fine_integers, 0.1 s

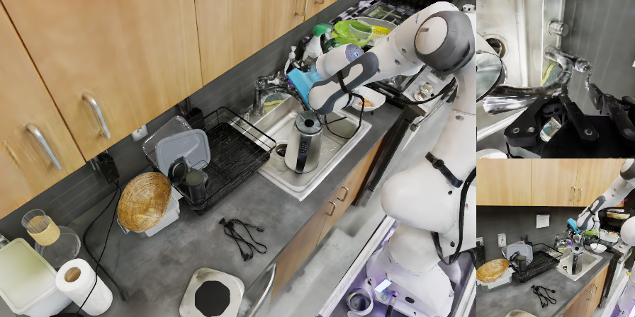R 608 -369 267, 67 -18 -72, 74 5 67, 39. Camera 86 558 1052, 42 -50 -76, -76 -64 0
60836,-36862,26663,17406,17025,5013,3882

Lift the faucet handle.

67138,-40212,26891,17427,16029,5923,3785
